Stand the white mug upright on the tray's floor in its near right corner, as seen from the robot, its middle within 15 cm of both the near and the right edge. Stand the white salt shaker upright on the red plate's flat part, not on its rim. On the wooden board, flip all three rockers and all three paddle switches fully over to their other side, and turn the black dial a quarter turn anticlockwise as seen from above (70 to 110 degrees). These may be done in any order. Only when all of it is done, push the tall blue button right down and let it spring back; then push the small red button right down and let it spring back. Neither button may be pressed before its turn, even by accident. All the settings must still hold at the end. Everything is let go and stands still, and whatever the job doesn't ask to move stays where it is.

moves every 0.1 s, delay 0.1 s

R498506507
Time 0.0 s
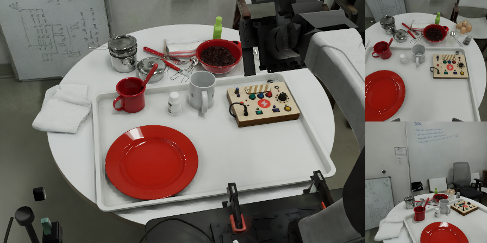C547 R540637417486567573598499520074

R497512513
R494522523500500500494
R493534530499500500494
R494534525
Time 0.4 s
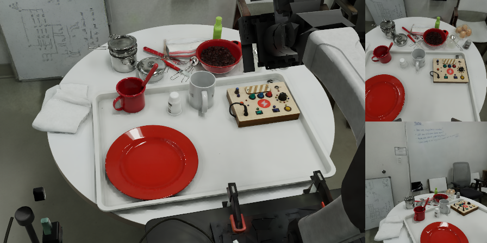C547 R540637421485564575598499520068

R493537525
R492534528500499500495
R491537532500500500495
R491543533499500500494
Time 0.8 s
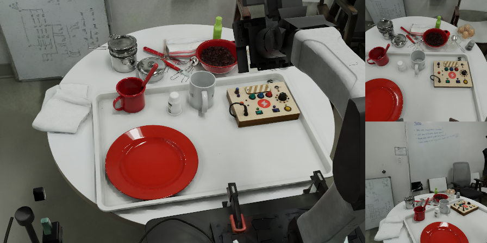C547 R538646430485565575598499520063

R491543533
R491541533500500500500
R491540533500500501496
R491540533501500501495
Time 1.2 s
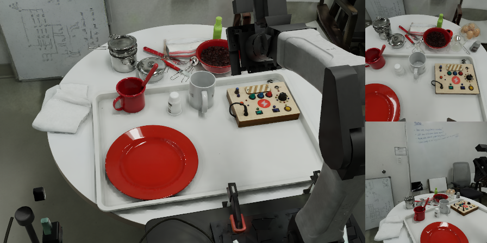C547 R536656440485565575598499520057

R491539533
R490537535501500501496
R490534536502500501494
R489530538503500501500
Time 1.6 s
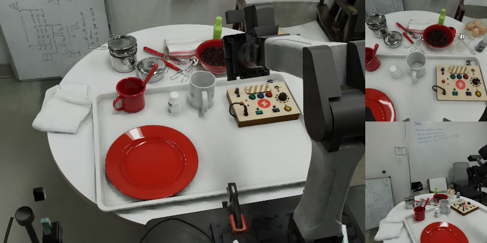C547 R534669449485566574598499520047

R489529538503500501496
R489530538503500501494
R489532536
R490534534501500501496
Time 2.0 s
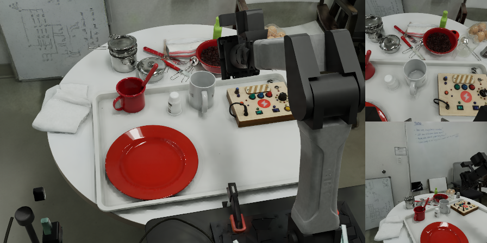C547 R531678461485564576598499521043

R490536534501500501494
R490535532
R492527521
R493525517
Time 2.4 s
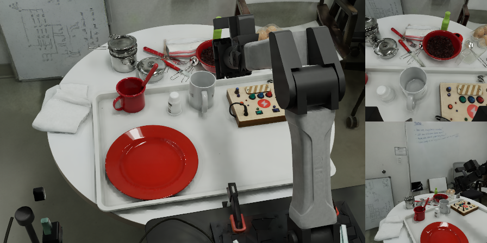C547 R529687472484562577598499521040

R493523515
R493524518
R494526513
R495526507
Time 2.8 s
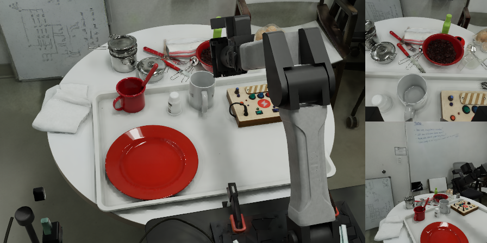C547 R528690478484560578598499521039

R495524504497500500495
R495522504498500500495
R496521504
R496521504
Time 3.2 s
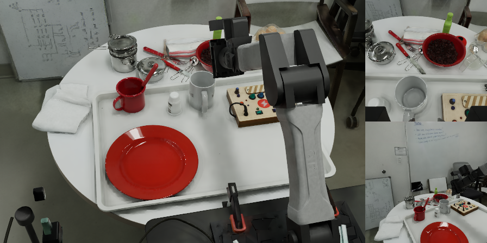C547 R527693481484560578598499521033

R496521504
R496521504
R497520501
R497519499497501500500
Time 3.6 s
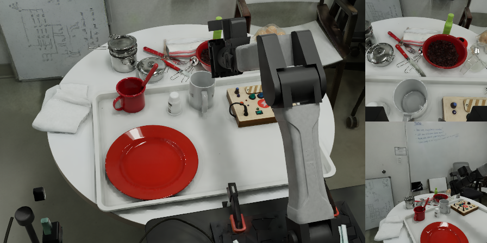C547 R526694483484560579598499521034

R498518497497501500500
R498517497497501500500
R498517497497501500500
R498517497497501500500
R498516496497500500500
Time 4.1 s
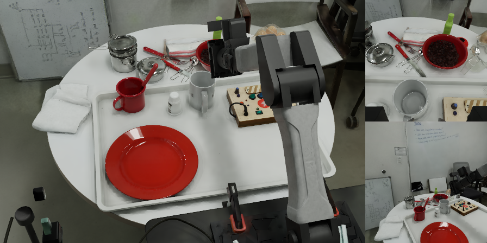C547 R526696484484560578598499521034

R499510497
R500504498
hold
hold
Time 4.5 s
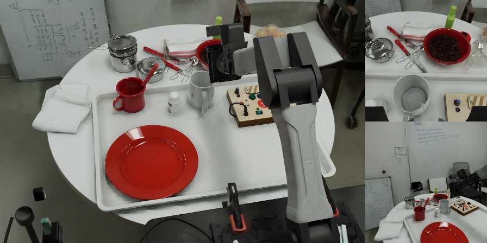C547 R526699483484562577598500521034

R501502505
R502506511
R501512521
R501518527
R500525525
R501528519496500499500
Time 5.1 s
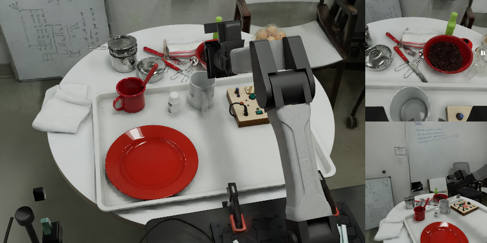C547 R524701491484559579598500521034

R503527511495500499500
R504524506495500499500
R505520503496500499500
R505517503496500499500
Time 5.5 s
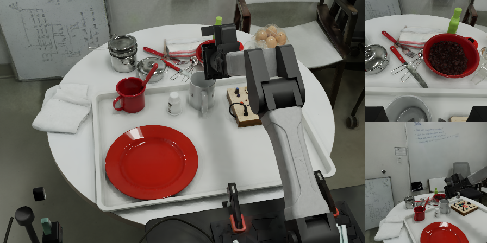C547 R523708497484559579598500521034

R505515502497500500500
R505512501
R506512499497500499500
R505512501
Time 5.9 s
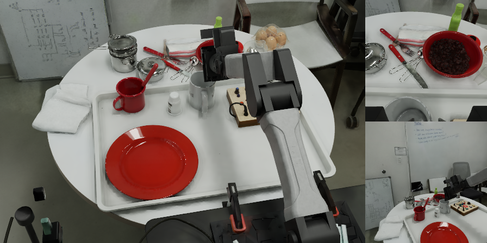C547 R523711498484560578598500521034

R505513502
R505514501
R505513499497500500500
R506510497496500500500
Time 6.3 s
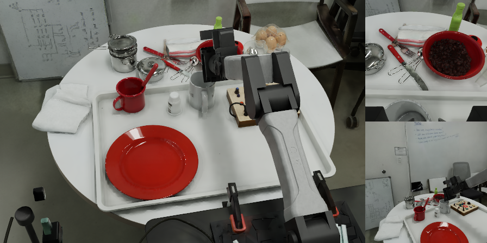C547 R522713499484559579598500521034

R506507497497500500500
R506505498
R506504498
R506504498
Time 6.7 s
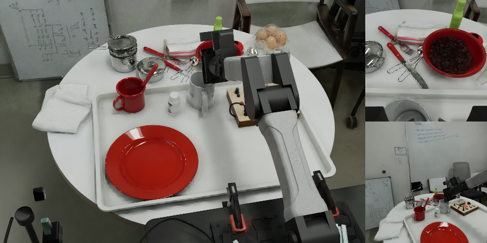C547 R522714499484560578598500521034

R506504498
R504504498
R501503499
R499502499
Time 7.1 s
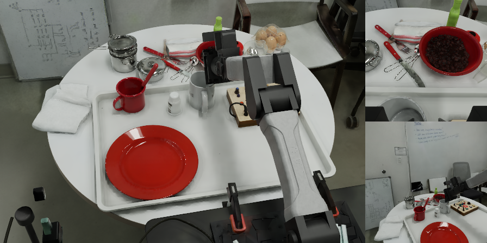C547 R524715499485561578598500520034

R498501499
R498501499
hold
hold
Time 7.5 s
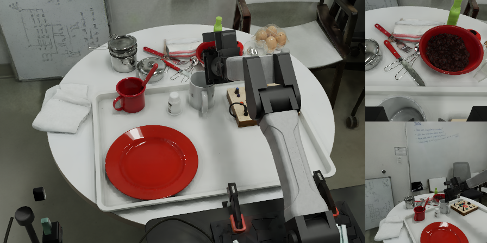C547 R524715499484562577598500520034

R499500500500500499466
R499500500500500499466
R499500500500500499479
R502501500500501499494
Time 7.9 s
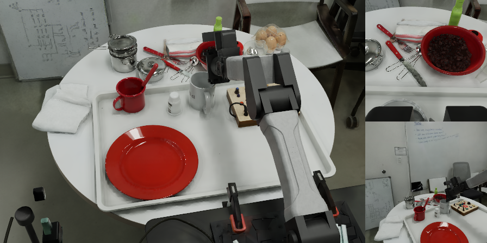C547 R524715499483562577598501521006

R502501500500501499494
R502501500500501499494
R502493500
R502484500
R502464500
R502444500
R501421500
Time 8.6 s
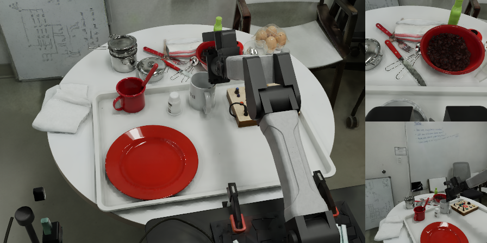C547 R524715498484563576598500520006

R499422504503500501494
R497424511508499502495
R495428518512499503494
R494409519513499504495
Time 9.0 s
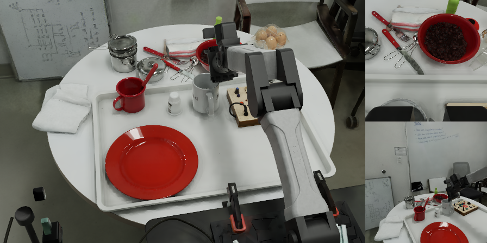C547 R526712494487571569598499519006

R493412520513499504495
R493414521515499504495
R493420522516499504495
R493429520515499504495
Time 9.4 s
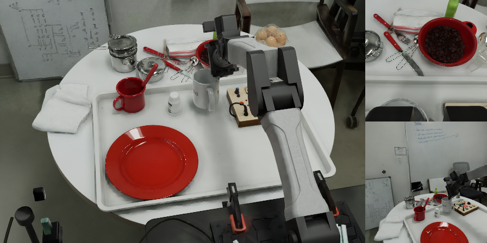C547 R526706494488572568598499519006

R495418516514499504495
R495420516514499504495
R495422517514499504495
R495430519514499504495
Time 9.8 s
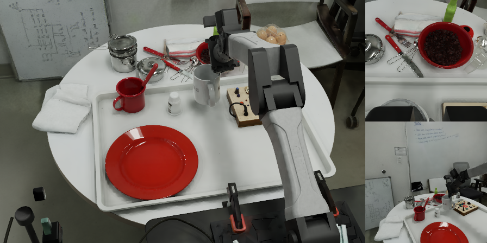C547 R526701494488571569598498519006

R497425514513500504495
R504429504511501503495
R509429496510502503495
R519434488511504503495
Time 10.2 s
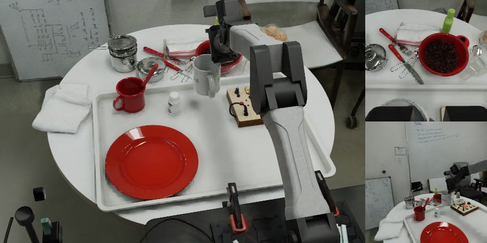C547 R526695495487569571598498519006

R528445483511505503495
R523456491511505503495
R525464493512506503495
R525467493513506503495
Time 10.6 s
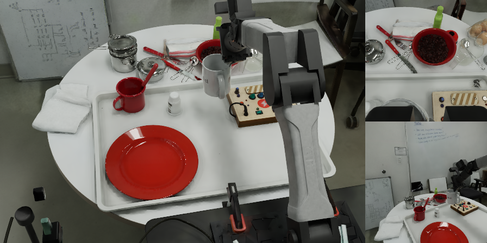C547 R533688486491571570599498515006

R525466486513506504495
R527462486513507504495
R529458490516507504495
R530457491517507504495
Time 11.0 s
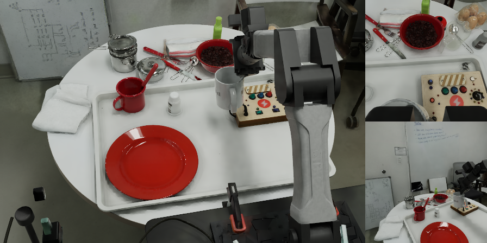C547 R542691475495573568600497510006

R522458498516506503495
R522462496515506503495
R522466493515506503495
R526469485514506503495
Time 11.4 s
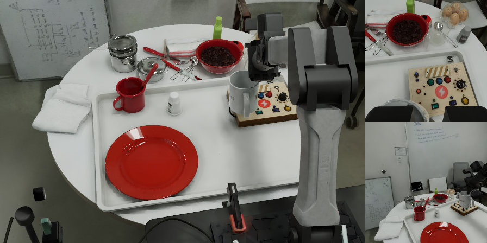C547 R551689468500571571600497503006

R522470491513505503495
R524469493513506502495
R524469492514505502495
R526470486514506502495
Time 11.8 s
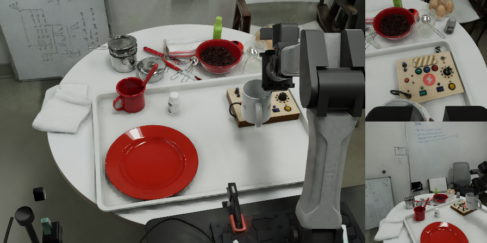C547 R560690459505571571600497497006

R522471491513505502495
R523472492513504502495
R523474491513504501495
R526475485513504501495
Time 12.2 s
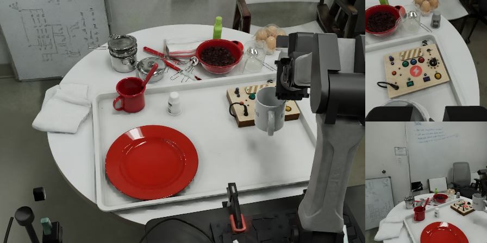C547 R568690451509570571599497490006

R522475490512503500495
R522480492512503500495
R521485492513502500495
R519487491513502500495
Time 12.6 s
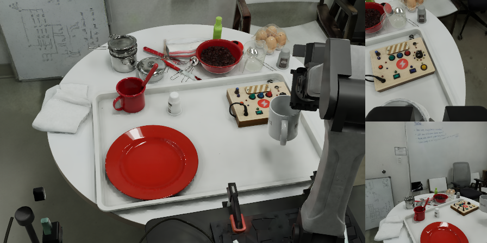C547 R576691443514570570599498483006

R518498493512502500495
R515505499512501499495
R509500507513499499495
R505510512512498499495
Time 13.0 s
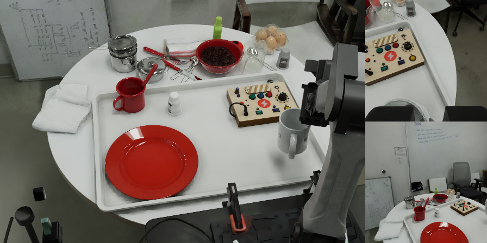C547 R582697436517569570598498478006

R502518513511498499495
R500522512510498499495
R499516510509498500495
R500508512510498500495
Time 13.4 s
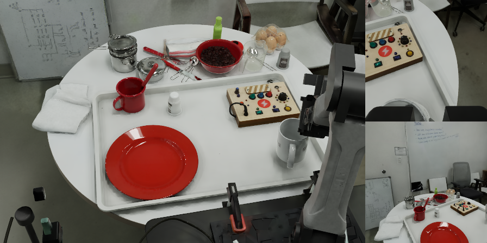C547 R583707435517569571598498478006

R501501516511498499495
R501499516512498499495
R501499513510498499495
R500497511509498500495
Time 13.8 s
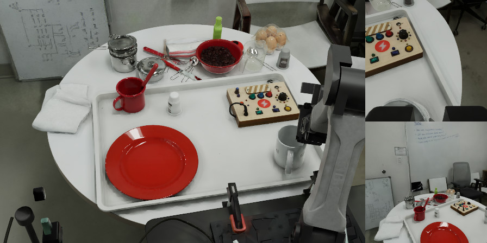C547 R583713436517568572598498479006

R500497510509498500495
R500499509508498500495
R499501507507499500495
R499503505505499500495
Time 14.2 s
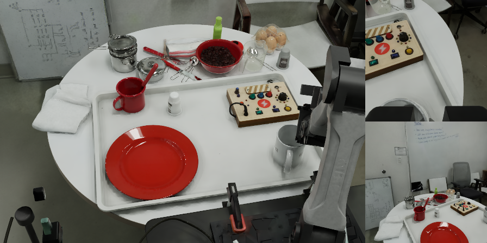C547 R583714438517565574598498479005

R498503503504499501495
R498502502504499501495
R497502501503499501495
R497502500503499501495
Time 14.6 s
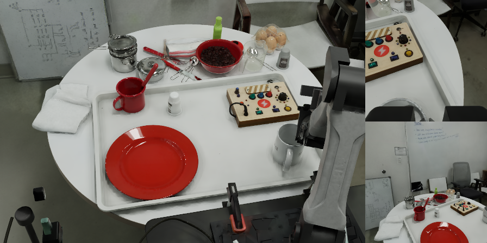C547 R583714439517563576598498479005

R497502499
R497502499
R497502499
R497503498
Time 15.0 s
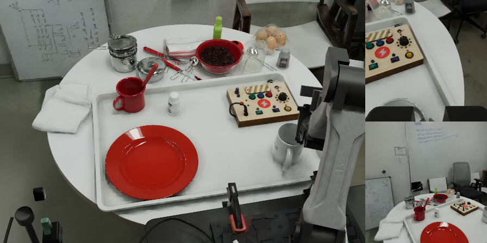C547 R583714439517561577598498479005

R498503498
R498503497
R498503498
R498503498
